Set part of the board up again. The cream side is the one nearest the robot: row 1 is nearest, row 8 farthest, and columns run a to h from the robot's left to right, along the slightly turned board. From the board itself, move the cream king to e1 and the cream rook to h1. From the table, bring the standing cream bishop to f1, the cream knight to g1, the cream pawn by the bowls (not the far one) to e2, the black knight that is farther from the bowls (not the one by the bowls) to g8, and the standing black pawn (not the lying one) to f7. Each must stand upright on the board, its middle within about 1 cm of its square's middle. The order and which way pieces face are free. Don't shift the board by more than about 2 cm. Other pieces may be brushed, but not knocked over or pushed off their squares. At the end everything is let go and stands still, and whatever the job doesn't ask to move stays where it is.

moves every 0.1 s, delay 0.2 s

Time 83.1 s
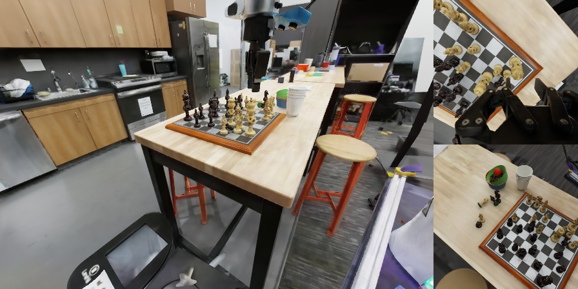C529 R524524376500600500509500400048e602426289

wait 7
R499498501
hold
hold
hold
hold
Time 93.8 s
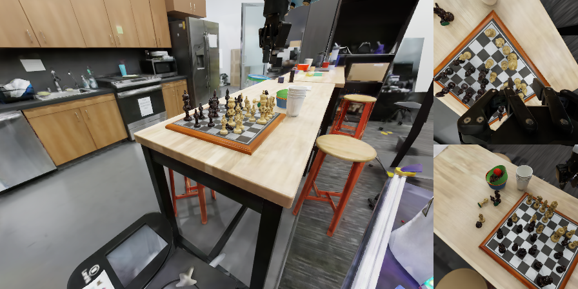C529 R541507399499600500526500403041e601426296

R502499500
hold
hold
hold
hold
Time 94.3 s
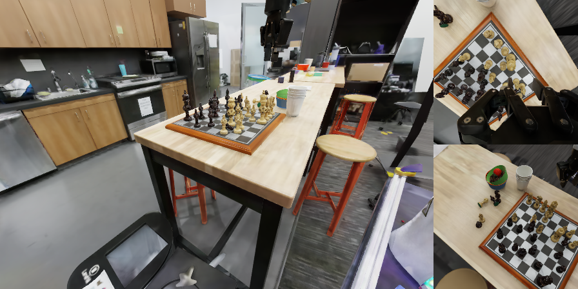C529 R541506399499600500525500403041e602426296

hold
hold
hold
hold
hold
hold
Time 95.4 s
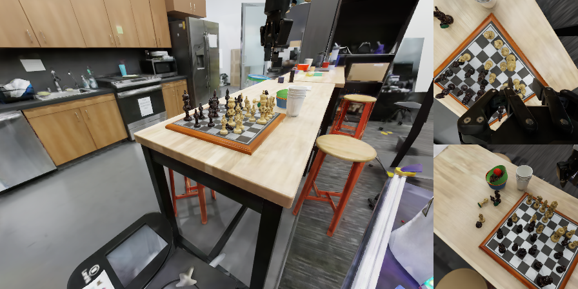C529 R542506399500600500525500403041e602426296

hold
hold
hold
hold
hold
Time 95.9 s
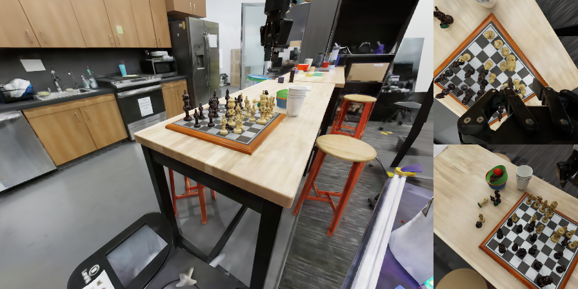C529 R542506399500600500525500403041e602426296

done
